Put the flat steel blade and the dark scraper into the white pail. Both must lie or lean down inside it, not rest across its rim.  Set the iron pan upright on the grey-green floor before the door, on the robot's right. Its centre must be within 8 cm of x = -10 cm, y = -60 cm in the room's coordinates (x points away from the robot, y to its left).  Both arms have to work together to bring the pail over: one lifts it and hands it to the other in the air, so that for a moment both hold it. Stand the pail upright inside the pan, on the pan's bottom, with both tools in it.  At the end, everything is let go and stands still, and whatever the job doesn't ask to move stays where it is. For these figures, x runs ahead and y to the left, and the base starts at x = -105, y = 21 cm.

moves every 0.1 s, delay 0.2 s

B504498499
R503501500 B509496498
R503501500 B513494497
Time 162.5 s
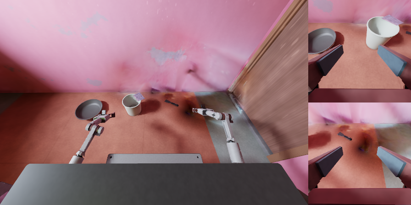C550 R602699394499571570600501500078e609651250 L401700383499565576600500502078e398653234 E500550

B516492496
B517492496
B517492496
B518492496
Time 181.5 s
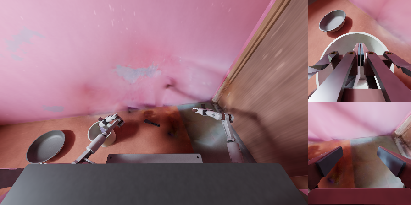C550 R602697395499571570600501501078e608650251 L372725362431571514539519590002e408646268 E500550

L492526489499499501499e496498505
L497509496e499499503
hold
hold
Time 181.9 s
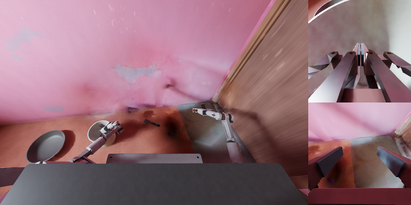C550 R602697395499571570600501501078e608650251 L369738357430571512537521591002e406645270 E500550

hold
hold
L500500500500500500540
L500500500500500500540
L500500500500500500532
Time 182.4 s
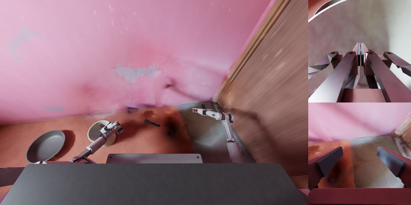C550 R602697395499571570600501501078e608650251 L369738357430571512537521591009e406645270 E500550

L500500500500500500513
hold
hold
hold
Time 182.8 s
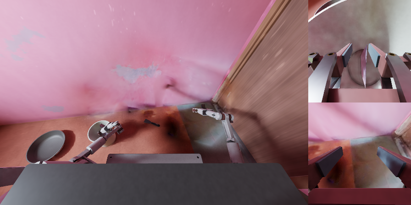C550 R602697395499571570600501501078e608650251 L369738357430571512537521591040e406645270 E500550

L498495501e499500499
L494482503e495501496
L490466505e490502493
L486452505501499501500e487503490
L483444501e485503488
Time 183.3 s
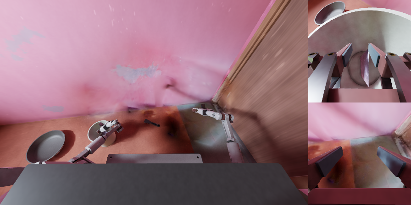C550 R602697395499571570600501501078e608650251 L368732359430571512537521591040e404646269 E500550

L483441496e484503486
L484441491e484503486
L487448490500501499500e486502488
L489460489e489501490
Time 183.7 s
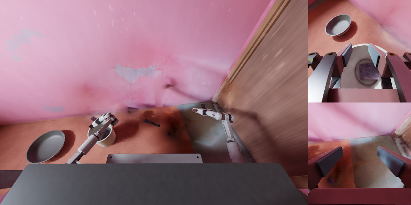C550 R602697395499571570600501501078e608650251 L361707359429570512536521591040e398647264 E500550

L494477493e493501494
L498492497e497500497
hold
hold
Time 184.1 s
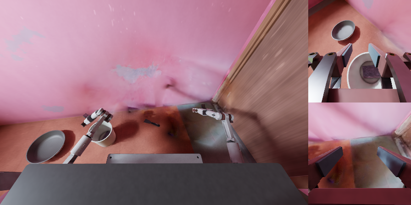C550 R602697395499571570600501501078e608650251 L358693355430570512537521591040e394647261 E500550

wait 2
L497505499501499498500e499500497
L488518495503496495500e496501493
L476535487505491491500e494502486
L466549479507486488500e493503481
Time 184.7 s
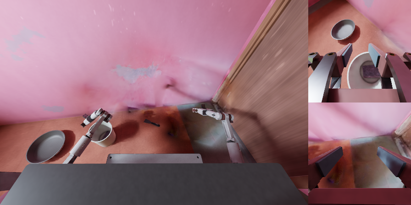C550 R602697395499571570600501501078e608650251 L356695355431572512536519591040e394648259 E500550

L457558471510480485500e491503476
L450560463513475483500e489502472
L445558457517472484500e489502469
L440552452519468485500e490501467
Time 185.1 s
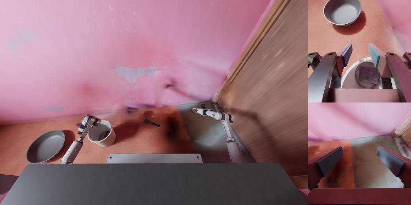C550 R602697395499571570600501501078e608650251 L341717345446583509514499599041e390649251 E500550

L436543449521465486500e490499468
L434530449522465489500e491498469
L434519450522466492500e492498471
L436509452521469495500e493497474
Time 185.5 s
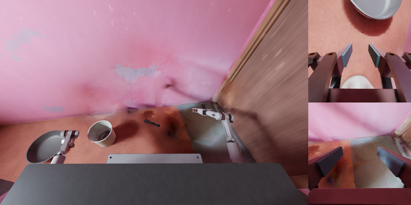C550 R602697395499571570600501501078e608650251 L316738326461591514463470588041e386649238 E500550

L444502457518474497500e495497478
L458498466513480498500e496498485
L474498479508488499500e498498491
L490499492503496500500e499499496
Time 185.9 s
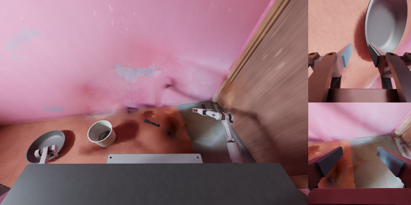C550 R602697395499571570600501501078e608650251 L289741306458588524427452548041e384648227 E500550

L499500498
hold
hold
hold
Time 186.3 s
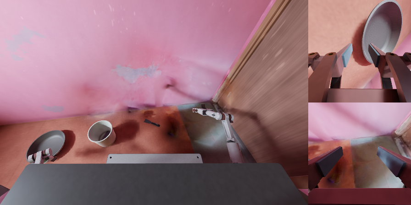C550 R602697395499571570600501501078e608650251 L286741304458587525425451545041e383648226 E500550

hold
L499502501e499500503
L495508505e495499509
L491517508e491498517
L488523512e487497524
L486525513e485495529
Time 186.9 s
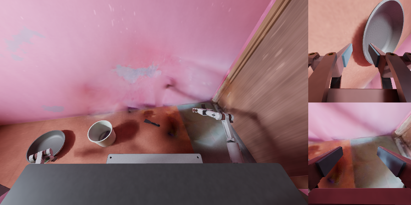C550 R602697395499571570600501501078e608650251 L285744305458587525425451544041e382647228 E500550

L485525512e484493531
L485524510e483492532
L486522508e483490532
L488518506e485490529
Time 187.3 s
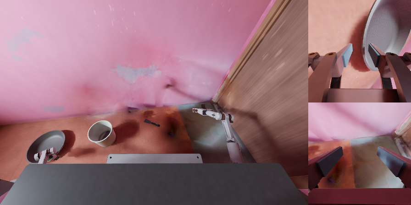C550 R602697395499571570600501501078e608650251 L279755309458587525425451544041e376645240 E500550

L490513503e487490524
L493509501e490492518
L497505499e494495510
L499501501e498498504
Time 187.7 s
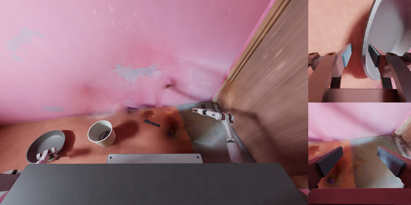C550 R602697395499571570600501501078e608650251 L275762311458587525425451544041e370641251 E500550

hold
hold
hold
hold
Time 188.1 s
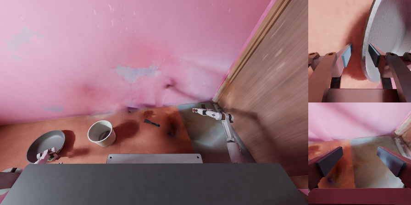C550 R602697395499571570600501501078e608650251 L274763311458587525425451544041e369640253 E500550

L500500500500500500460
L500500500500500500460
L500500500500500500471
L499499499500500500490
hold
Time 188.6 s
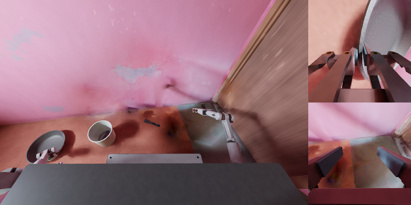C550 R602697395499571570600501501078e608650251 L273762312457587526426450545007e368640253 E500550

hold
hold
hold
hold
hold
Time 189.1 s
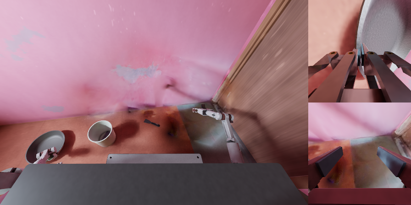C550 R602697395499571570600501501078e608650251 L273762312457587526426450545003e368640253 E500550

hold
L500499501e500500501
L501496503e502501498
L503490505500502499498e505504493
L505485506500504499498e508505489
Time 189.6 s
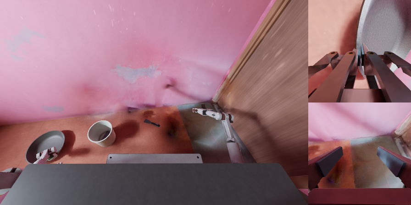C550 R602697395499571570600501501078e608650251 L274762312458587525425451545003e369641252 E500550

L505478508500504500498e510507486
L506472508500506499498e511507484
L508467506501507499498e512507482
L510460504501508499498e515508479
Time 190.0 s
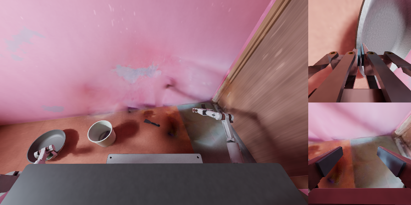C550 R602697395499571570600501501078e608650251 L278756314462589526425454548003e373643247 E500550

L512457500501509500498e515507478
L513452498501510501498e516507477
L516448494501511501498e516506477
L518447491501512501498e515505477
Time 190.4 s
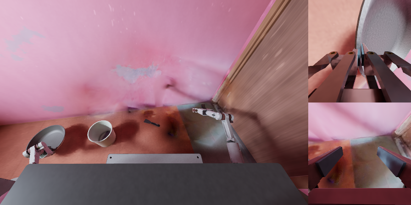C550 R602697395499571570600501501078e608650251 L284740315468589532430455556003e379646239 E500550

L518448488501512502498e514503478
L519448486500512503498e514503478
L519454485500512503498e513502481
L518458486500511504498e512501483
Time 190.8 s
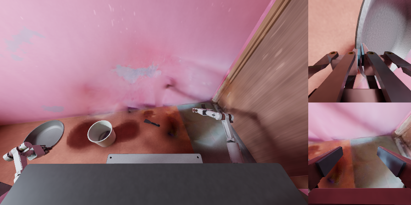C550 R602697395499571570600501501078e608650251 L292718311473589538441454566003e385648229 E500550

L515466488500509504498e510501486
L512475490500507503498e507500490
L506485494500504502498e503500495
L501494498e500500499
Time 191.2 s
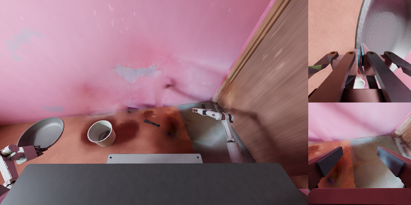C550 R602697395499571570600501501078e608650251 L300702305476588541453452574003e390649223 E500550

L499497500
L499498500
L499498501
L498498501
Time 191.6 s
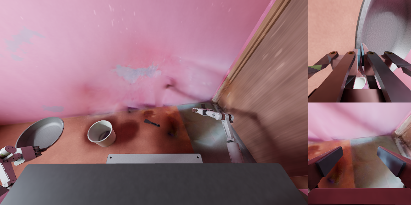C550 R602697395499571570600501501078e608650251 L301700304476588542454452574003e391649221 E500550

hold
hold
hold
hold
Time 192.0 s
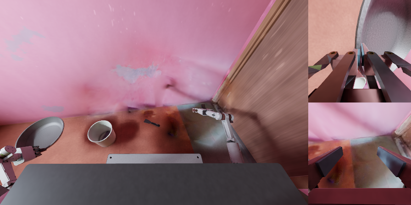C550 R602697395499571570600501501078e608650251 L301699304476587542455452575003e391649221 E500550

L503500503499501500498e499500501
L511502512499504500498e498500502
L522505524500509499498e499500504
L533507533499513499498e498500506
L545508541499516499498e498501508
L557508547499519498498e497501510
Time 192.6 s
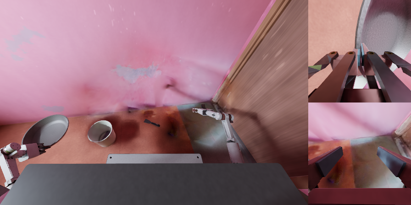C550 R602697395499571570600501501078e608650251 L307700311480588543461453579003e390649223 E500550

L568508550499522498498e497501512
L578508551499525499498e497501513
L587507549499526499498e497501514
L594505543499527499498e498501515
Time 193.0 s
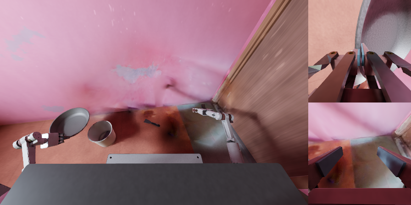C550 R602697395499571570600501501078e608650251 L337704334497589545490455589003e389649228 E500550

L601503536499529498498e499501516
L606502528500530499498e499501517
L607500518501530499498e500501515
L607498508501530499498e501501516
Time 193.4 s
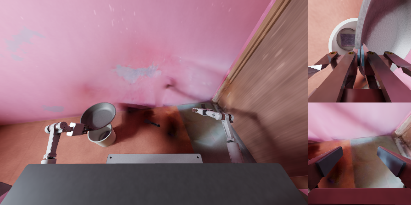C550 R602697395499571570600501501078e608650251 L374706349516590542523456587003e388650233 E500550

L603496500501529499498e501500517
L599495491501529499498e502500516
L591495484502528500498e503500515
L583494478502525500498e503500513
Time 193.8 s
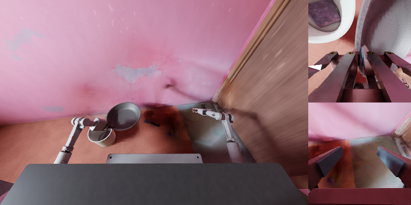C550 R602697395499571570600501501078e608650251 L419705352533589532558454568003e388650240 E500550

L573494474502523500498e502500512
L563495473502521500498e503500511
L551495475501517499498e503500510
L539496478501514499498e502500508
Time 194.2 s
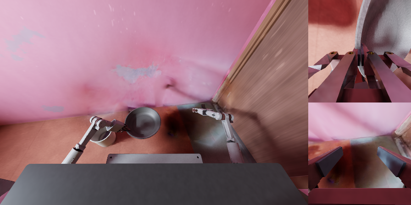C550 R602697395499571570600501501078e608650251 L456703341544588519580453537003e389650246 E500550

L528497483501510500498e502500506
L516498490500506500498e502500504
L506499496e501500502
hold
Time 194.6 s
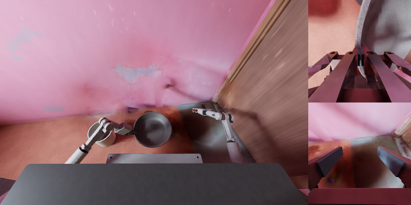C550 R602697395499571570600501501078e608650251 L468702334547588512585452523003e390650248 E500550

hold
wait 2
R494499497499500502500e500500500
R479498490496501508500e501500500
R460495480492502515500e502500500
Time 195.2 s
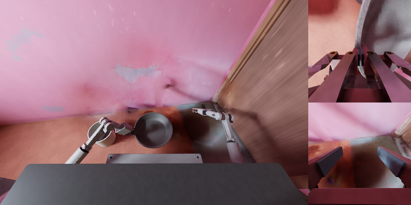C550 R601698395499571570600501501078e608650251 L468702334547588512584452523003e390650249 E500550

R443491469489502519500e503500500
R432487457485501521500e504500499
R427485444481500521500e505499500
R428482434479499519500e505500500
